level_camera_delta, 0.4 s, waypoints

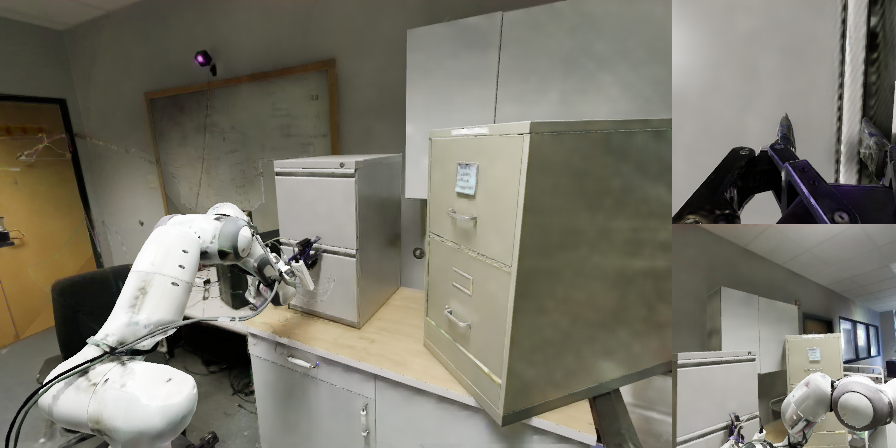R -81 388 1240, 67 -41 61, 22 90 37, 56. Camera 744, -1 24 97, 100 4 0

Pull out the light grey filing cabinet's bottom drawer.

R481478471499500500499
